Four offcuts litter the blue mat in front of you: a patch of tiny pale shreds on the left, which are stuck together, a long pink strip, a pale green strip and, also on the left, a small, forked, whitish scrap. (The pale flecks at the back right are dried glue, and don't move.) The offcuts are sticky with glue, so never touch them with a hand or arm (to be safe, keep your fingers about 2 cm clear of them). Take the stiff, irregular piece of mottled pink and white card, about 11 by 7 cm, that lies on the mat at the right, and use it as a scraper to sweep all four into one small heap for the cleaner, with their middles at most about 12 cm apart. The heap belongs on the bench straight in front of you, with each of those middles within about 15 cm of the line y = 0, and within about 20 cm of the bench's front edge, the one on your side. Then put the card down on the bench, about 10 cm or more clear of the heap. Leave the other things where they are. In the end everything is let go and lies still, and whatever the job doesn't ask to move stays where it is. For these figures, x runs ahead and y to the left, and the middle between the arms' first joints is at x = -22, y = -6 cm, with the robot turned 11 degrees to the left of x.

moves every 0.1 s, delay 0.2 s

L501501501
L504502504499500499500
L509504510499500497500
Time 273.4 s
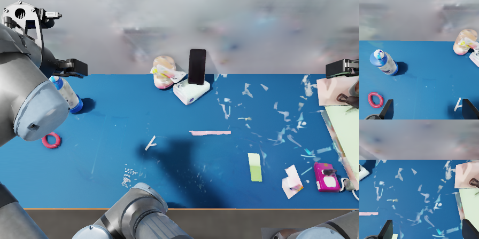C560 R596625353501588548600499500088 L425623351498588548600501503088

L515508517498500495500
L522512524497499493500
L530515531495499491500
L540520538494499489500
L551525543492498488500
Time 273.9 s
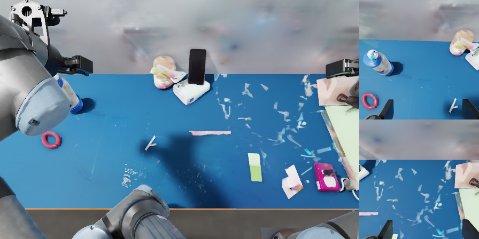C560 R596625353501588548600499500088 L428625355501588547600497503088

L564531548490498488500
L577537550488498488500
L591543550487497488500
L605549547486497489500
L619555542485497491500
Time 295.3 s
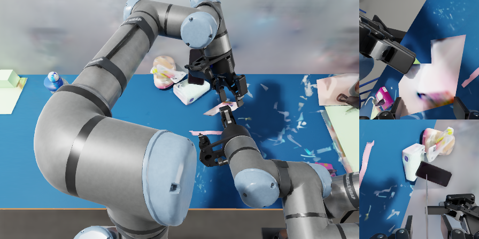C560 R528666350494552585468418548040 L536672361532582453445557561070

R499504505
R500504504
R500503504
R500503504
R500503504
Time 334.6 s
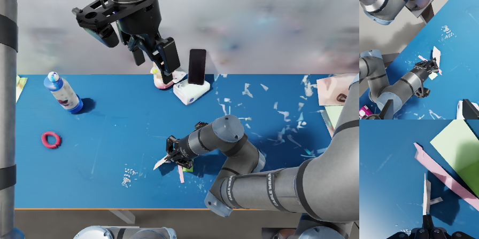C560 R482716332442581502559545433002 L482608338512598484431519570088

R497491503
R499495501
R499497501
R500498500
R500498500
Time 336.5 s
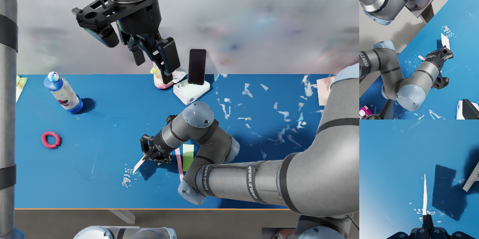C560 R460712329443582487575545451002 L482608338512598485431519570088

R449500478499481501499
R468501485500488501499
R482501491500493500499
R491501495500497500499
R496501498
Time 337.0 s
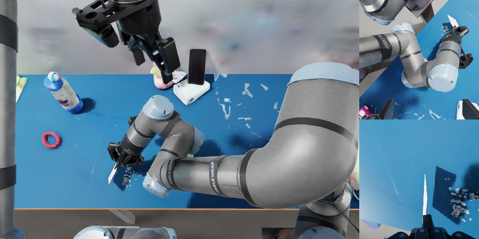C560 R439712322448581473585545472002 L482608338512598485431519570088

R498501499
hold
hold
hold
hold
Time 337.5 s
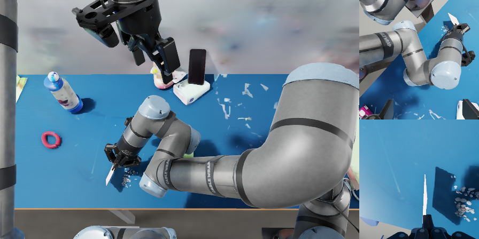C560 R437712321449581472585545474002 L482608338512598485431519570088

hold
R502504496500496500499
R504509493500492500499
R506513489500488500499
R505513490500489500499
R508511492500492500499
R511510494500495500499
R515509496
R518509497
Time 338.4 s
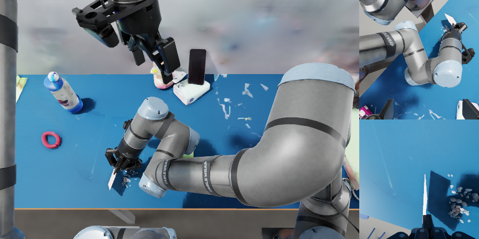C560 R439715318451581467587545482002 L482608338512598485431519570088

R520506497
R522503497500498500499
R524502497
R526501497
R526501497500497500499
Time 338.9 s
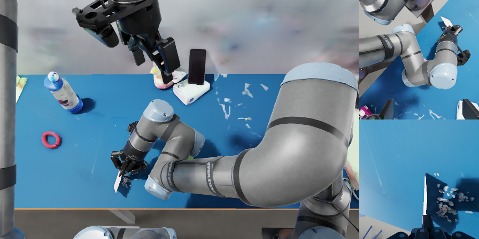C560 R443717317452581466588545484002 L482608338512598485431519570088

R527501497500497500499
R527501498500496500499
R527501498500495500499
R527501498500495499499
R527501498500494499499
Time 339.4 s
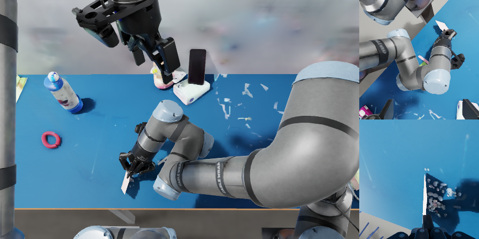C560 R451717316453581464588546487002 L482608338512598485431519570088

R527501498500494499499
R527501499500494499499
R527501499500494500499
R528502499500495500499
R528502500500495500499
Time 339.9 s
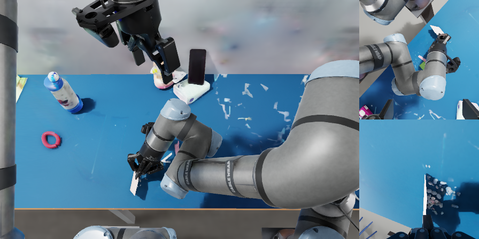C560 R458717315455581462589545492002 L482608338512598485431519570088

R528502500500495499499
R528502500500495499499
R528502501500494499499
R528502501500494499499
R528502501500494499499
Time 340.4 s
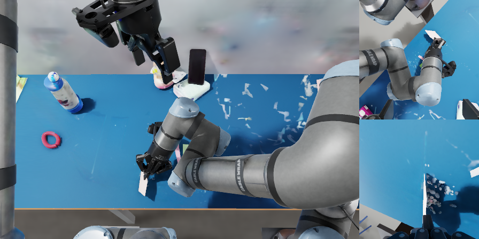C560 R465717314457581459589546497002 L482608338512598485431519570088

R528502501500495499499
R528502502500495499499
R529503502500496499499
R529503502500496499499
R528503502500496499499
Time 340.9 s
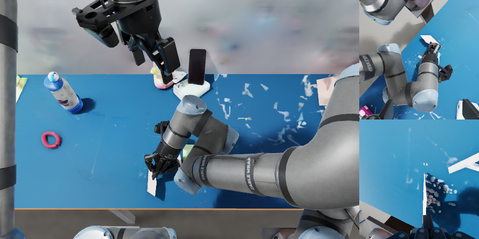C560 R472717314460581457589546503002 L482608338512598485431519570088

R528503502500497499499
R527502502
R526502502
R525502502
R523502502
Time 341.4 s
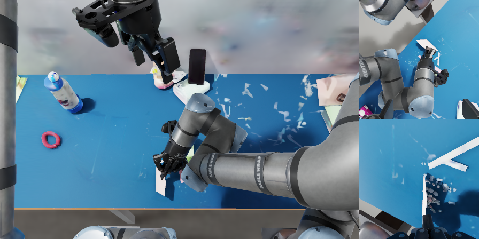C560 R480717315461581455589546506002 L482608338512598485431519570088

R522502502
R518502502
R516502502
R515502501
R509497501
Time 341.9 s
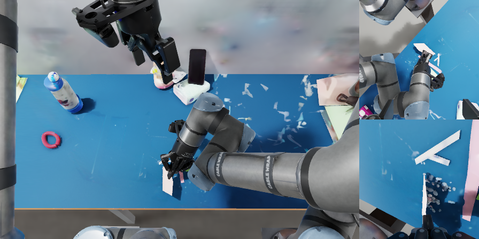C560 R486717315461581455589546506002 L482608338512598485431519570088

R503492500
R498487499
R494482499
R492483500
R494487500
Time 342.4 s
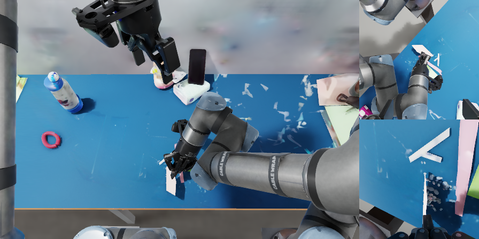C560 R488716315462581455589545506002 L482608338512598485431519570088

R496492500
R498495500
R499497500
R499498501
hold
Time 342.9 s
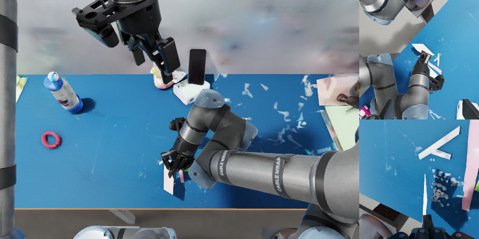C560 R486713315462581455589545506002 L482608338512598485431519570088

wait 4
R487500501499499503499
R451498504497495509499
R404498506495489519499
R362502503493483528499
R380503502494485525499
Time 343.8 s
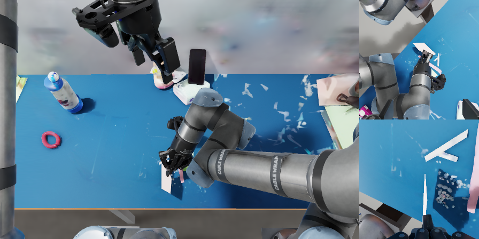C560 R480712316459579454587549508002 L482608338512598485431519570088

R371510496493483528499
R380515490493483527499
R399517489494485524499
R428514490496489518499
R456510492497493511499
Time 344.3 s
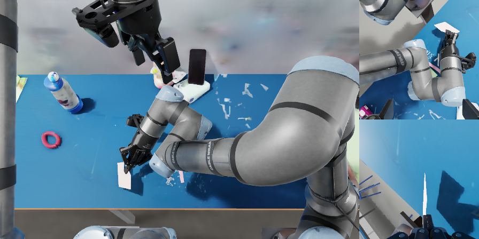C560 R445713318449564443569570517002 L482608338512598485431519570088

R477506495499496506499
R489504497499498503499
R495502498
R498502498
hold
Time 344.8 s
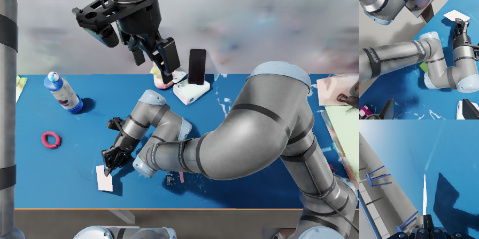C560 R430716317446556437559578520002 L482608338512598485431519570088

hold
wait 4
R501506500
R501512501
R500515501
R500513501500500500515
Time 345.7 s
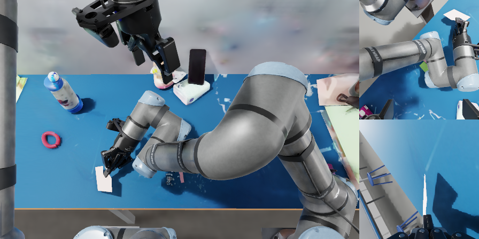C560 R430717316446556437558579520002 L482608338512598485431519570088

R500509501500500500515
R500505501500500500515
R500503501500500500515
R500501501500500500507
hold
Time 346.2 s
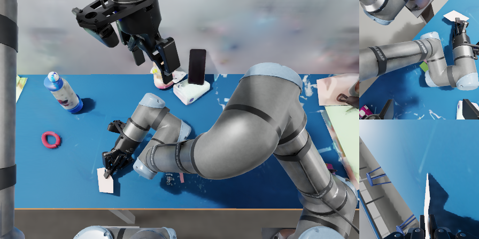C560 R430720316446556437558579519013 L482608338512598485431519570088

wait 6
R506500502
R511500504
R516499506
R518498506
R518495506501500500508
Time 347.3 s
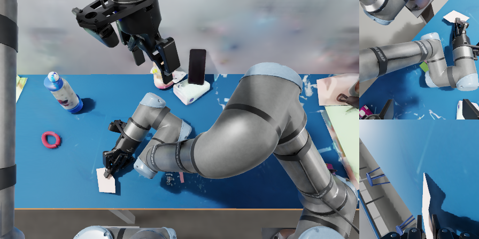C560 R431720317446556437559579519016 L482608338512598485431519570088

R517493506501500500508
R516492506501500500508
R515492505500500500508
R514492505
R512493504
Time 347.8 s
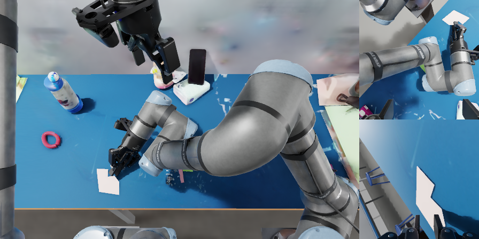C560 R436719318446556437559579520023 L482608338512598485431519570088

R509488503500500500540
R508484502500500500540
R506480502500500500540
R506477502500500500540
R505478502500500500540
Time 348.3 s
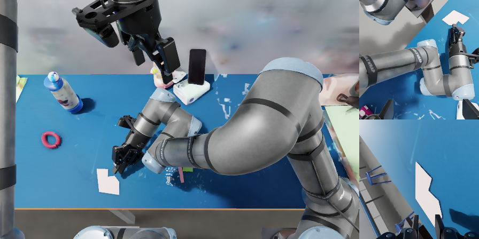C560 R439716319446556437559578520035 L482608338512598485431519570088

R504483501500500501537
R503489500500500501524
R502493500500500501524
R501496500500500500517
R501497500500500500505
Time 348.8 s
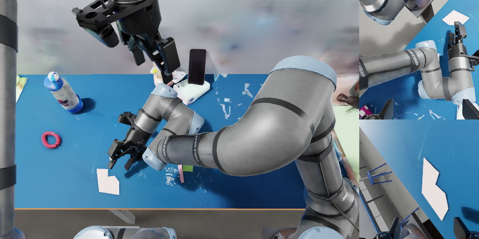C560 R441711320446556437559579519077 L482608338512598485431519570088

R501498500
hold
hold
hold
hold
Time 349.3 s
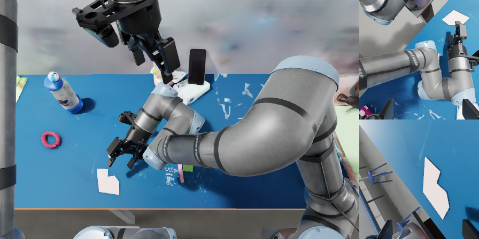C560 R441710320446556437558579519088 L482608338512598485431519570088

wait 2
R505493512504502500500
R521472542512506498500
R549443579522513496500
R547446574520512496500
R577425596528517493500
R564441573521513494500
R591427584526516492500
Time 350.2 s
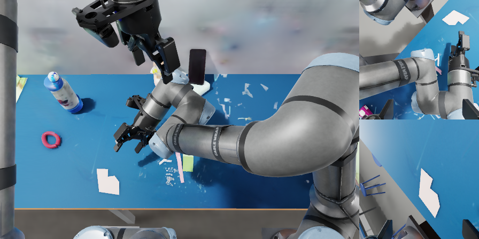C560 R449701333443565449562574525088 L482608338512598485431519570088

R573444562520512493500
R588438563522514492500
R581446551519513492500
R562460537514510494500
R542474523509506496500
